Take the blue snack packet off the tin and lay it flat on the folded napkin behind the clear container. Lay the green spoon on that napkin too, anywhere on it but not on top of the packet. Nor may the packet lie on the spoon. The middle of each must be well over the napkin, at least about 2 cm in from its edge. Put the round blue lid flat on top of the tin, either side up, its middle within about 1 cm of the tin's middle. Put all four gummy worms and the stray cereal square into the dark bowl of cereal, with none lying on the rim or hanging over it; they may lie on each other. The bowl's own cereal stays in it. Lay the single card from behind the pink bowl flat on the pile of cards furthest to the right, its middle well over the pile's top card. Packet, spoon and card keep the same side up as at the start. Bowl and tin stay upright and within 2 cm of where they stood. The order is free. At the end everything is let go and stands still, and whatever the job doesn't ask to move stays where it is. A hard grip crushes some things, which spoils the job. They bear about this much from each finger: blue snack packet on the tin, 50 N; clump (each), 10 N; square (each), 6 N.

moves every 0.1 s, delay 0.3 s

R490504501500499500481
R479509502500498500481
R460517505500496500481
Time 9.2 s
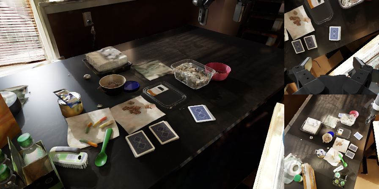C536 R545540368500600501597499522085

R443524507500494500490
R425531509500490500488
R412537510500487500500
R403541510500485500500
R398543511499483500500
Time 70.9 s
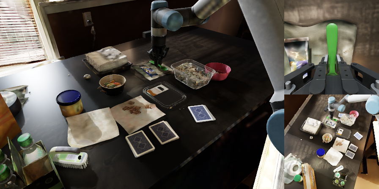C536 R514621477500600500583500556015

hold
hold
hold
R500491500500499500515
R500483500500499500515
R504466500500499500515
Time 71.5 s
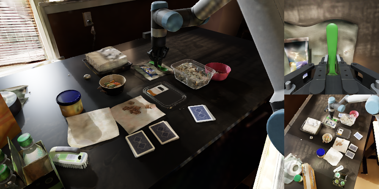C536 R514622477499600500583500556015

R507449501500499500515
R528443503501493500515
R548441505501488500500
R565454506501483500538
R575467505501480500538
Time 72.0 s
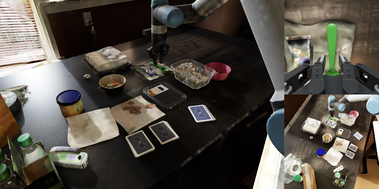C536 R515614476500600499582501557030

R574480504501481500538
R569488503500483500538
R558494503500488500530
R547497502500492500516
R532497502501495500500
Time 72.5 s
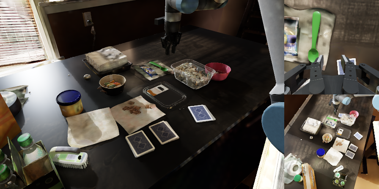C536 R532604478500600500572501570045

R520497501
R511497501
R506497500
R503497500
R502496500
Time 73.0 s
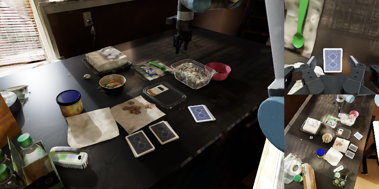C536 R545604479499600500565501576068

R501496500
R501497500
hold
hold
hold
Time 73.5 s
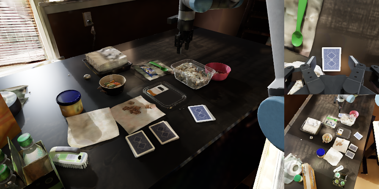C536 R546603479499600500565500576068

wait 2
R500512499
R500523498
R500539496499501500500
R500552495
R500555496
R500555496
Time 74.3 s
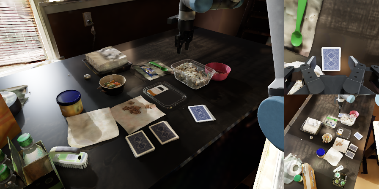C536 R546605479499600501565500576068

R500546497
R500538498
R500529498
R499522498
R499515498
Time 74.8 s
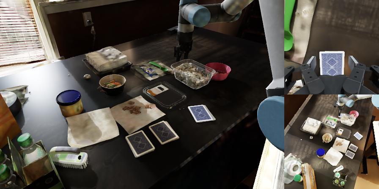C536 R547619478500600500566500576068

R499511498
R500508498
R500506498
R499505498
R499505499
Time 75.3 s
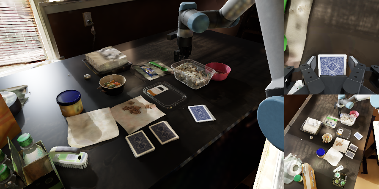C536 R547624478500600500566500575068

R499504499
R500502499
hold
hold
hold
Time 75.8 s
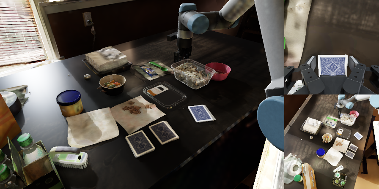C536 R547625478500600500566500575068

R499498500
R499496500
R500496500
R500497500
R500497500500500500487
R500497500500500500487
R499497500500500500487
R500497500
R500495499500500500492
R500500500
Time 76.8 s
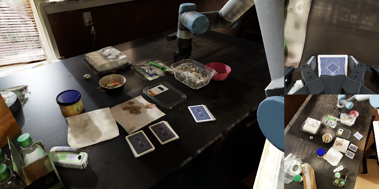C536 R547625478500600500566500575062

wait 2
R500499500
R500498500
R501497500
R501496500
R501495500
R501494500
R501493501
R500493501
R500494502
R500494502
R505485509
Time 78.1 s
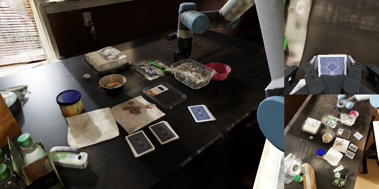C536 R547624478500600499566501575058

R510477515
R517459524
R522443532
R518427516
R513416499
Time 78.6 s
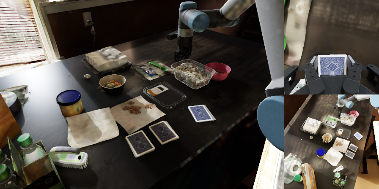C536 R548622479500600499566501575058

R506430464
R500447434501501500490
R496466411501506500490
R494481396501511500490
R492489389501518500490
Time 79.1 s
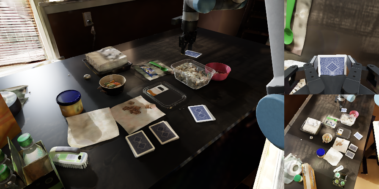C536 R552602479500600499566501575058

R492494386501523500490
R492496384501528500490
R492497383501530500490
R492497383501532500490
R492498383501533500490
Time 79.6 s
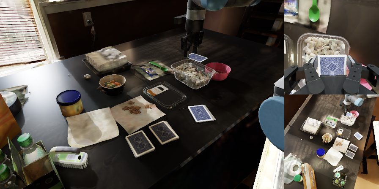C536 R550598447500600499577501564058

R492499383501532500490
R492499384501530500490
R493512394501526500490
R494524404501522500490
R496540429500515500490
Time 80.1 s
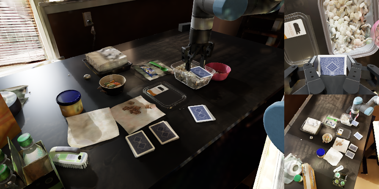C536 R548597412500600500594500534058

R497552451500509500490
R498554471500505500490
R499553484
R500544492
R500536496
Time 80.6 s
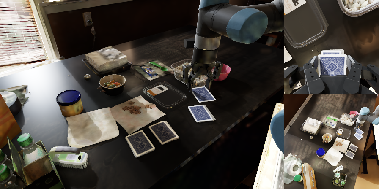C536 R547608389500600500599500517058

R500524498
R500515498
R500508499
R500504499
R500502499
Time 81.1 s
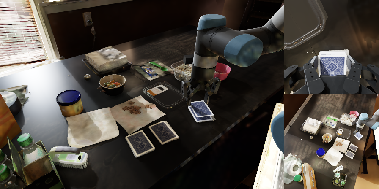C536 R547619387500600500599500516058

hold
hold
hold
hold
R500502500
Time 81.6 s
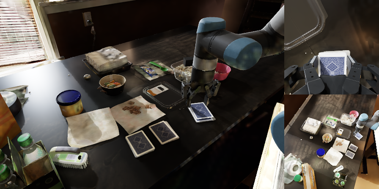C536 R547620387500600500599500516058

R500504500
R500505500
R500505500
R500504500
R500502500
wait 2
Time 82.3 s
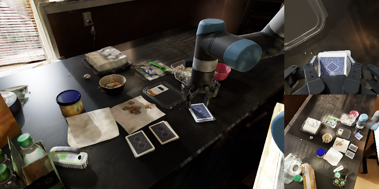C536 R547621387500600500599500516058

hold
R500493500500500500517
R500486500500500500517
R500470500500500500517
R500455501501500500517
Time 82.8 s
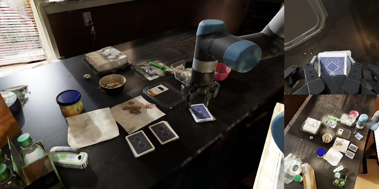C536 R547621387500600500599500516058

R499441501501500500514
R499431502
R499430502
R500432501
R500441501
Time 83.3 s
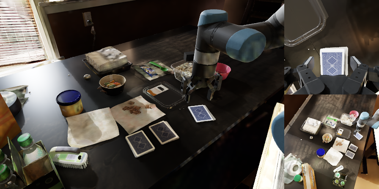C536 R547611386500600500599500516075

R500450501
R500465501
R500477501
R500486502
R500492502
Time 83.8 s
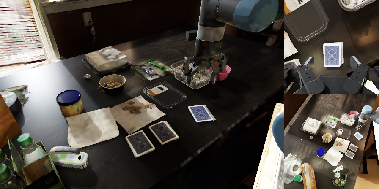C536 R547593386500600500599500516075

R500494502
R500496502
R500498501
hold
hold
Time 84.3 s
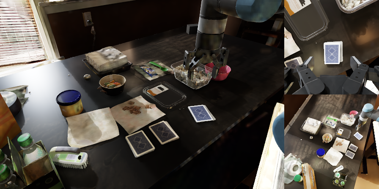C536 R547590387500600500599500516075

hold
hold
hold
hold
hold
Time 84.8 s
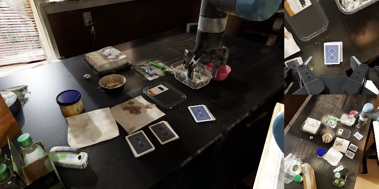C536 R547590387500600501599500516075

hold
hold
hold
hold
hold
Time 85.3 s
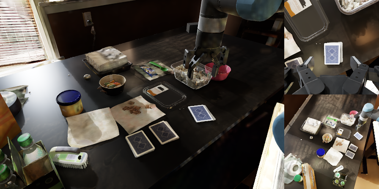C536 R547590387500600501599500516075

hold
hold
hold
hold
hold
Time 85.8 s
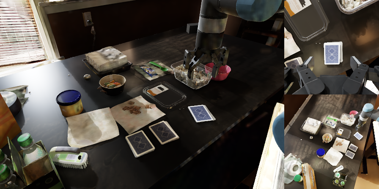C536 R547590387500600501599500516075

done
